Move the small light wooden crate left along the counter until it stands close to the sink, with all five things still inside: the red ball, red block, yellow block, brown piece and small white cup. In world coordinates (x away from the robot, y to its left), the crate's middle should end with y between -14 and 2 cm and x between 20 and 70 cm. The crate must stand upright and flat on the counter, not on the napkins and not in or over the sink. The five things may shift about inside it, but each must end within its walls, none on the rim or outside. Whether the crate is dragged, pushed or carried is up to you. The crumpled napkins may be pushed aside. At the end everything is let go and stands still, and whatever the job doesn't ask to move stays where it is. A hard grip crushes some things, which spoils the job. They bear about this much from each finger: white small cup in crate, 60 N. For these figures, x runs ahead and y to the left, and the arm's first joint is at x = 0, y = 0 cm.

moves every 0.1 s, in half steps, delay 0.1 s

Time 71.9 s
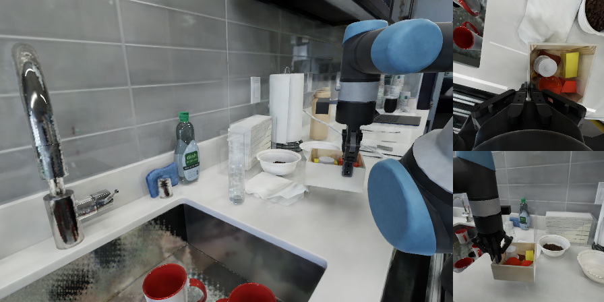C518 R567562378500600501544500590005

R459528404500528500495
R467526413497526500495
R474526423499522501495
R482524434500520500495
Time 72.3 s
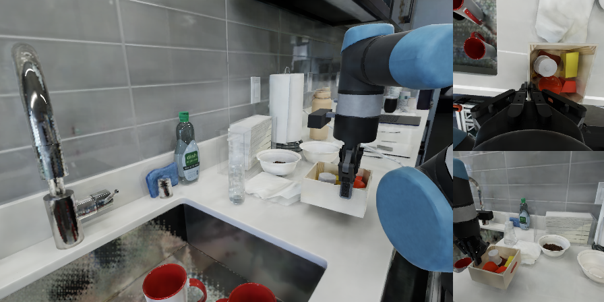C518 R560566362500600500559500581005

R489520450500514500495
R492512469499510499495
R498506486
R499504493
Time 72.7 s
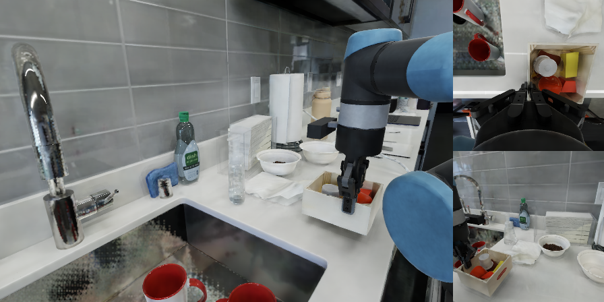C518 R559568356500600500565500576005

R502504496
R500504497
hold
hold
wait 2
